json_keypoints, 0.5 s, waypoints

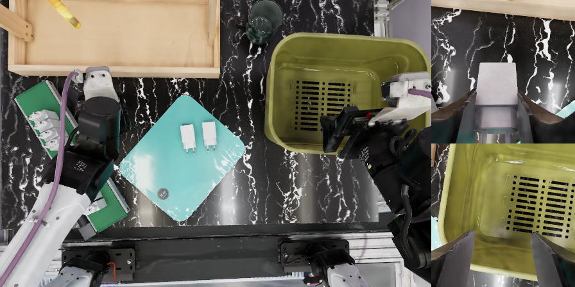R 363 -254 281, 78 6 -62, 8 -100 0, 57. L 413 232 112, 69 20 -69, 13 -98 -16, 36. Camera 313 0 741, 1 -4 -100, -2 -100 4
{"right": {"points": [269.3, -262.0, 356.1, 359.8, -216.1, 281.4, 365.8, -292.5, 281.1]}, "left": {"points": [330.0, 207.7, 195.0, 417.1, 204.8, 107.9, 409.7, 259.6, 116.7]}}

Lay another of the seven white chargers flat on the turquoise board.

{"right": {"points": [269.4, -262.0, 356.2, 360.0, -216.6, 281.5, 365.9, -292.0, 281.2]}, "left": {"points": [239.1, 114.5, 99.9, 358.4, 105.7, 75.8, 353.7, 150.2, 77.5]}}
